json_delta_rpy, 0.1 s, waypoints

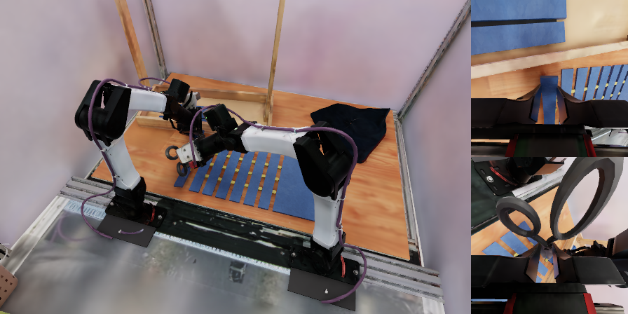R 170 177 142, -26 82 -51, 45 57 69, 26. L 355 223 45, 50 -26 -82, 0 -95 30, 36. Camera -325 -133 810, 61 18 -77, 28 -96 0

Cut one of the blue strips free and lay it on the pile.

{"right": {"position": {"x": -2.4, "y": -0.1, "z": -1.3}, "rotation": {"roll": -0.4, "pitch": -0.3, "yaw": 0.2}, "grip": 0.00}, "left": {"position": {"x": -0.2, "y": 0.1, "z": -0.4}, "rotation": {"roll": 0.0, "pitch": 0.4, "yaw": 0.1}, "grip": 0.22}}
